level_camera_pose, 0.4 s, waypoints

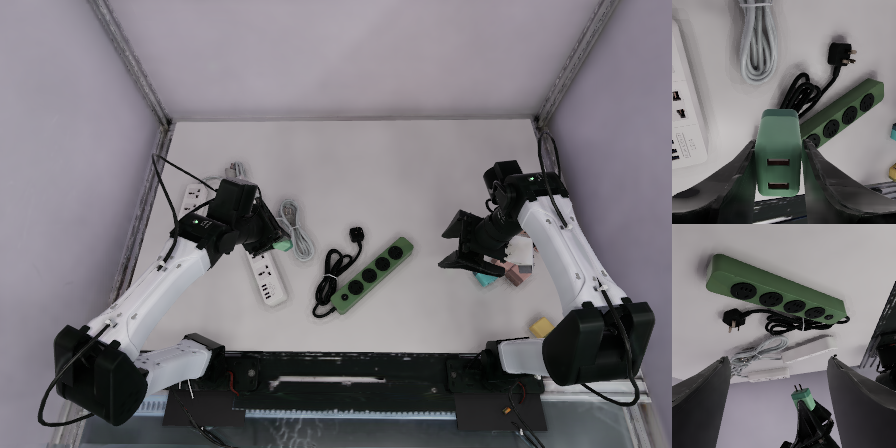R 218 767 369, -27 96 -2, -24 -9 -97, 66. L -145 783 412, 28 80 53, 81 -49 31, 26. Camera 945, -2 87 49, 100 3 0
R554692342473596498476491403066 L464696353528580553581451531026

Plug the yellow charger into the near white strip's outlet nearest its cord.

R572697332485599493457487411066 L454704349514588546588468536000
